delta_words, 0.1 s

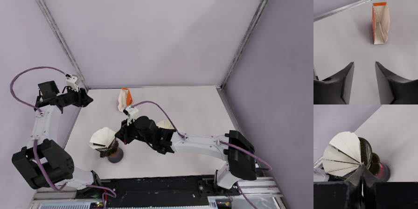R -188 567 302, -90 23 38, 44 48 76, 0. L -388 550 517, 36 43 83, 92 -1 -40, 39. Camera 808, -1 76 65, 100 1 0

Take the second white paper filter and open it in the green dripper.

R down 2 tipaway 0 L right 0 open 1
